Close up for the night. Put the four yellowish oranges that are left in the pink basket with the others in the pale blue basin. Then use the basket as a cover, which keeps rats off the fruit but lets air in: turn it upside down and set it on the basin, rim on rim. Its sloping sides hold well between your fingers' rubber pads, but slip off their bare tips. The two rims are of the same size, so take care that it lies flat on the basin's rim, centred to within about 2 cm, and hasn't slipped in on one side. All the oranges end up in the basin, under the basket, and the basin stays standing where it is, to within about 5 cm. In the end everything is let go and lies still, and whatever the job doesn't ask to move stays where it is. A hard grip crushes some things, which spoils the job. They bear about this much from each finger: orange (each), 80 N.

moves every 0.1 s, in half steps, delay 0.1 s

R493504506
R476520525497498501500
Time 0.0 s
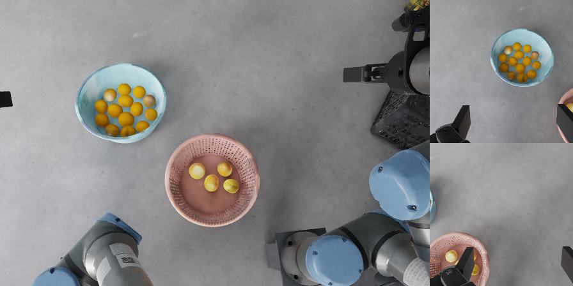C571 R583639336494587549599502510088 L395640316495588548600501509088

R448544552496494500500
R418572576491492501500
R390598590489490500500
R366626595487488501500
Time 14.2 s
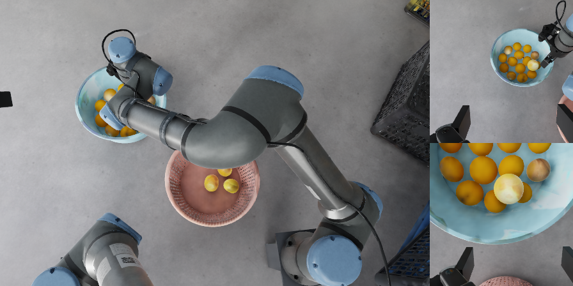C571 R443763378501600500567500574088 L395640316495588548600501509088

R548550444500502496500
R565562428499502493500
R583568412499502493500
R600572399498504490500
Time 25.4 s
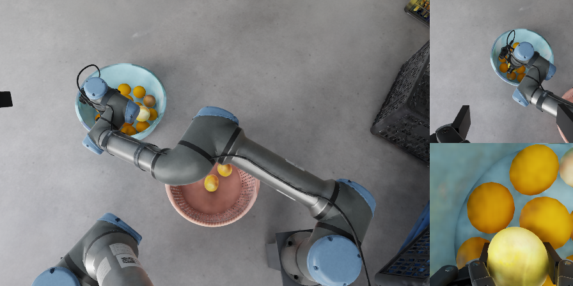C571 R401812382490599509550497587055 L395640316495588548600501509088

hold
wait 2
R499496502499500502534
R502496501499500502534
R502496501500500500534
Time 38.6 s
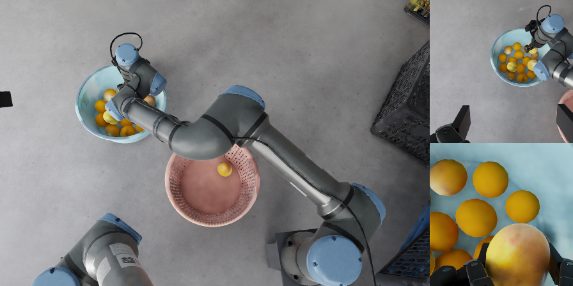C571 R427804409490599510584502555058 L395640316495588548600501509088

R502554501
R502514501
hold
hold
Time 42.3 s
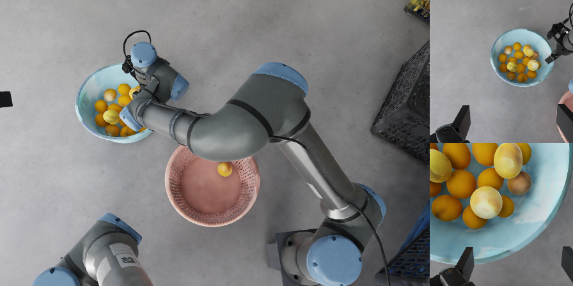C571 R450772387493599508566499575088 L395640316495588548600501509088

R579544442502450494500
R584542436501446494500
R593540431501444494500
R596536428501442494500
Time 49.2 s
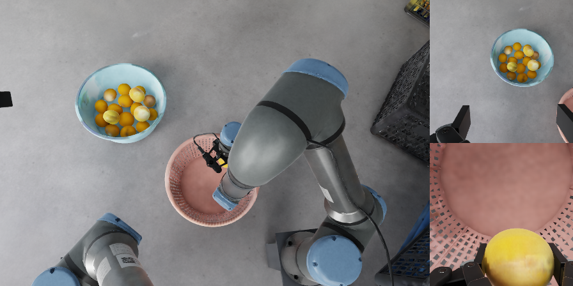C571 R522789329500600500434500575063 L395640316495588548600501509088

R450402531
R450420531
R456436527
R474468515
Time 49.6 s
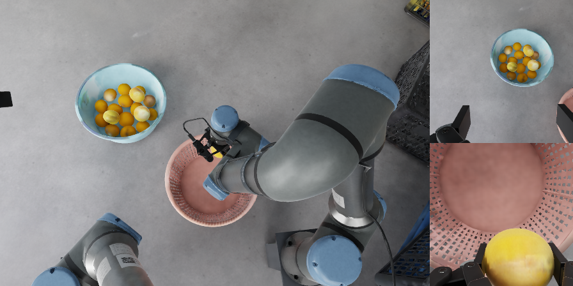C571 R514773334500600500434500575063 L395640316495588548600501509088

R486486507
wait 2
R494500504
R477502514500504500490
R453504530500510500490
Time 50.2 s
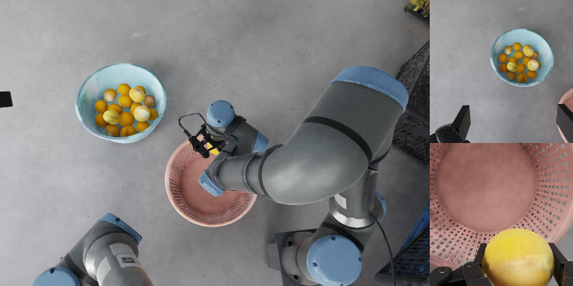C571 R511770336500600500434500576063 L395640316495588548600501509088

R427508545500514500490
R407510556500518500490
R388514565500522500490
R374516570500526500490
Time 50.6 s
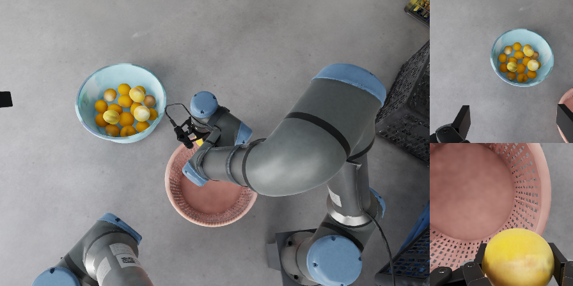C571 R497771344500600500442500581063 L395640316495588548600501509088

R362516574500528500490
R356516573500530500490
R352518572500530500490
R354520568498532499490
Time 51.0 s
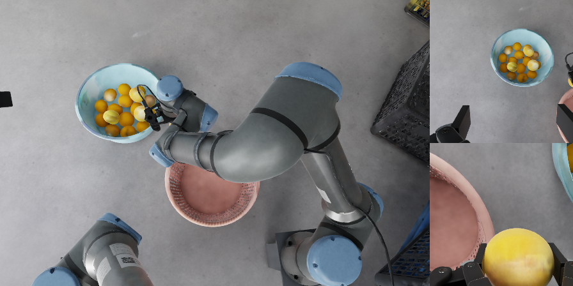C571 R472774358500600500458500591063 L395640316495588548600501509088

R356520563498532499490
R364518555500532500490
R371518547500530500490
R383516539500528500490
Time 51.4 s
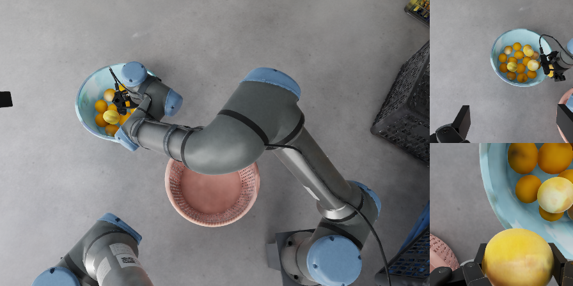C571 R445777369500600500477500597063 L395640316495588548600501509088

R395516533498526499490
R409514524500524500490
R425512518500522500490
R441510512500518500490
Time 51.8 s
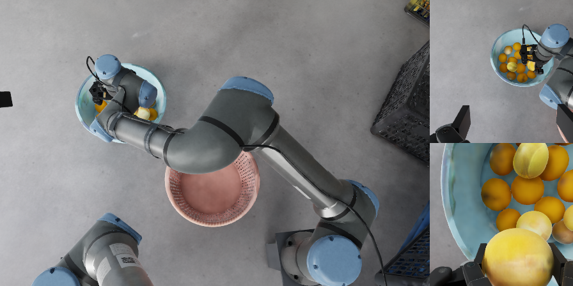C571 R428779375500600500491500600063 L395640316495588548600501509088

R457510508498512499490
R474508504500508500490
R491506501
hold
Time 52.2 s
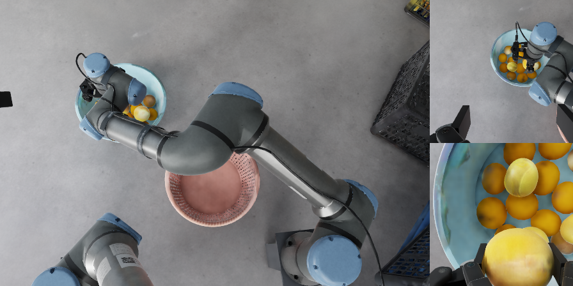C571 R419780377500600500501500600062 L395640316495588548600501509088

hold
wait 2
R497558503
R497664501
R500706500
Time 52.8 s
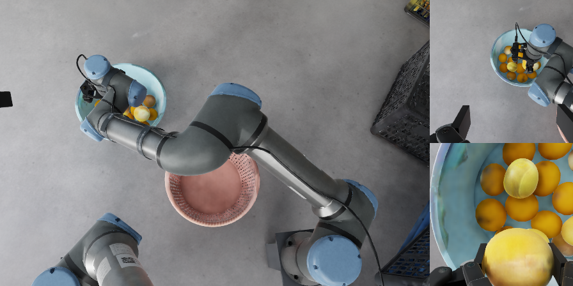C571 R419786377500600500501500600062 L395640316495588548600501509088

R505634498
R500538500
R500498500
hold
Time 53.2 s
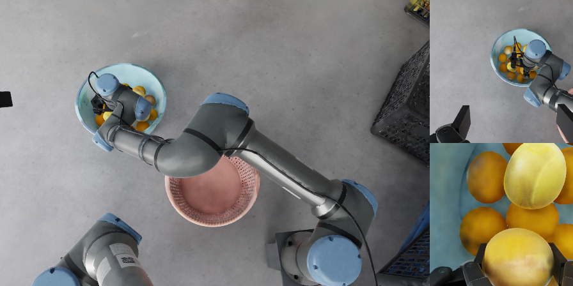C571 R419808376500600500501500600062 L395640316495588548600501509088

hold
R497496503
R497496501
R497496501
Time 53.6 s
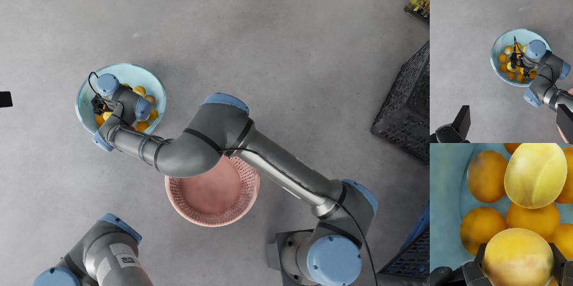C571 R419808376500600500501500600062 L395640316495588548600501509088

hold
hold
hold
R500498500500500500526
R500496500500500500526
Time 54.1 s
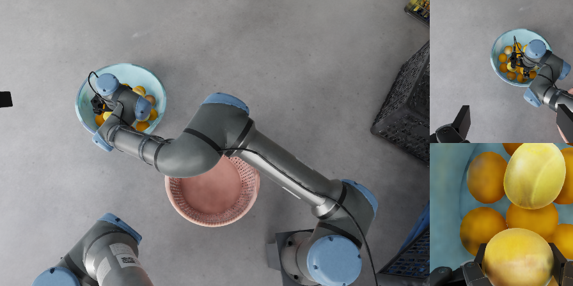C571 R419808376500600500501500600062 L395640316495588548600501509088

R500496500500500500526
R500496500498500499519
R501486498498500499507
R500474500
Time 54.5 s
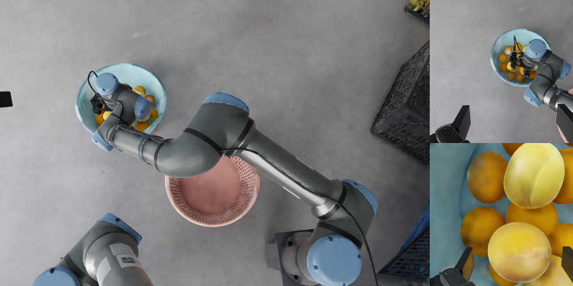C571 R419807376500600500501500600088 L395640316495588548600501509088

R502440501
R502412501
R508392497
R514396493
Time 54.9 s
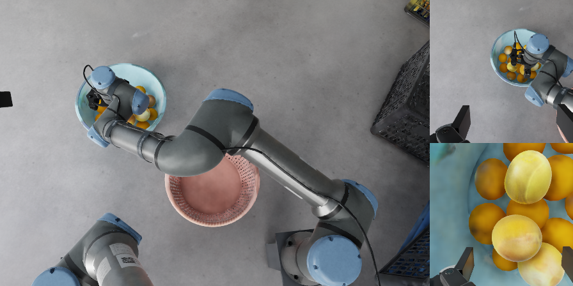C571 R419795376500600500501500600088 L395640316495588548600501509088

R523400486
R529400482
R540406473
R546410468
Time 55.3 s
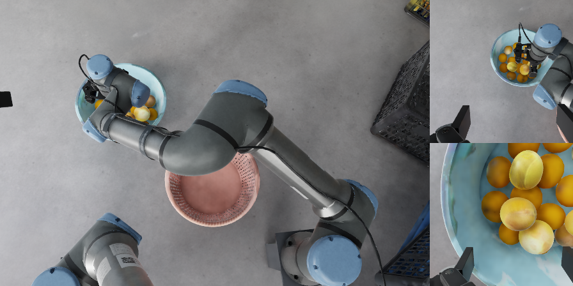C571 R423776374500600500501500600088 L395640316495588548600501509088

R544428469
R537440474
R521470487
R509488493
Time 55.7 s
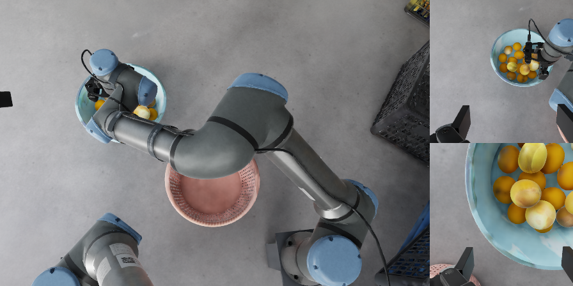C571 R431763368500600500501500600088 L395640316495588548600501509088

hold
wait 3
R519510502498496499500
R568534505493490495500
R635564505484482491500
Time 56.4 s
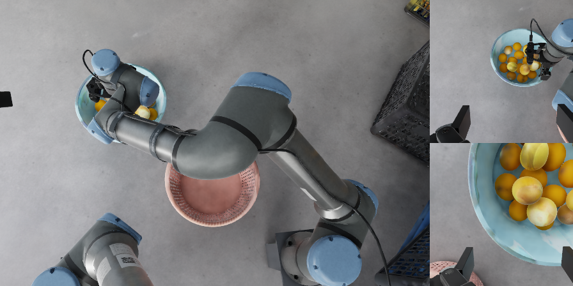C571 R433764368500600499500501600088 L395640316495588548600501509088

R692586497476476490500
R724594480470472494500
R732588462467472497500
R715574448468474499500
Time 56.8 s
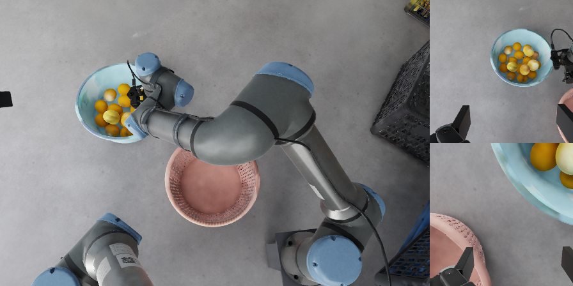C571 R468779366507598484485517597088 L395640316495588548600501509088

R675554446473480502500
R612532461483488504500
R549514482492496503500
R510502496
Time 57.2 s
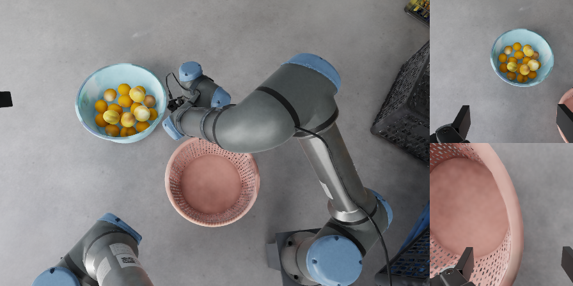C571 R497789357509595470474531591088 L395640316495588548600501509088

R499500502
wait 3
R504534491
R507592473
R512618462
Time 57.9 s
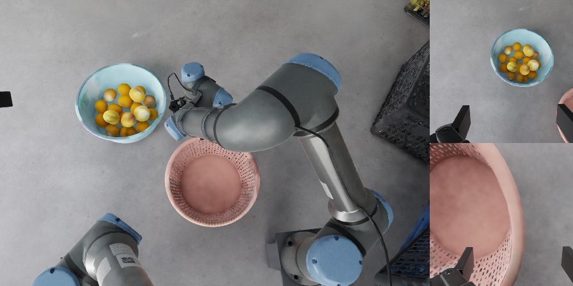C571 R497792357508595470474531591088 L395640316495588548600501509088

R510578472
R505526489
hold
hold
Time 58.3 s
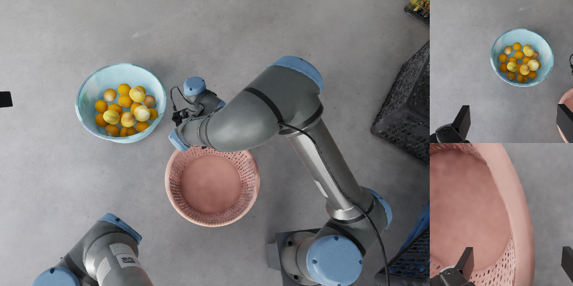C571 R499804353508595470474531591088 L395640316495588548600501509088

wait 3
R501500498500500500460
R501500498500500500460
R501500498500500500460
R499500502500500500460
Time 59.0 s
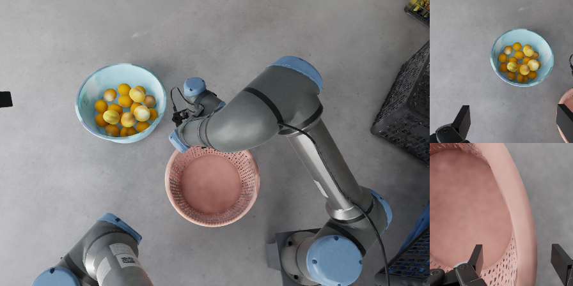C571 R499804352508595470474532591064 L395640316495588548600501509088

R499500502500500500460
R499500502500500500460
R500500500500500500470
R500500500500500500485
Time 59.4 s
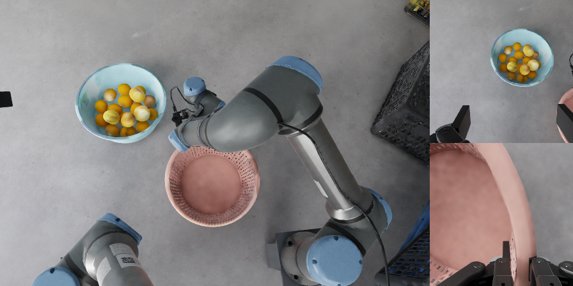C571 R499804352508595470474531591012 L395640316495588548600501509088

R500500500500500500494
R500500500500500500494
R500500500500500500494
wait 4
R502476501
R502454501
R507412509505500498494
